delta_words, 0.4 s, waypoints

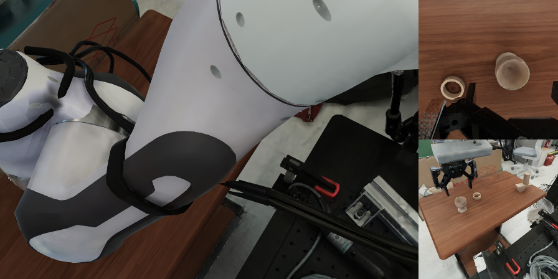R -195 734 266, 1 100 0, -56 1 -83, 88. Camera 830, 0 89 46, 100 0 0

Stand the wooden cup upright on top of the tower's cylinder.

R left 2 down 58 near 6
